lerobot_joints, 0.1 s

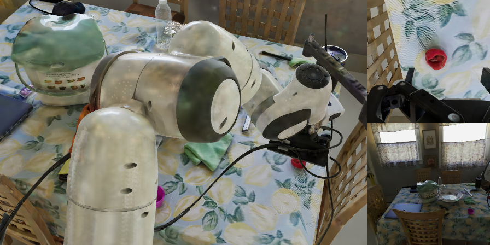R joints -39 35 -28 -111 38 154 -40, 265 -624 93, 13 -23 -96, 80 60 -4, 88. Camera -213 -7 966, 60 -33 -73, -49 -87 -1
{"j1.pos": -39.1, "j2.pos": 35.0, "j3.pos": -28.0, "j4.pos": -111.3, "j5.pos": 38.3, "j6.pos": 154.3, "j7.pos": -40.1, "grip.pos": 100}

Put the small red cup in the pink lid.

{"j1.pos": -42.7, "j2.pos": 39.6, "j3.pos": -25.4, "j4.pos": -105.6, "j5.pos": 41.5, "j6.pos": 153.3, "j7.pos": -40.4, "grip.pos": 100}
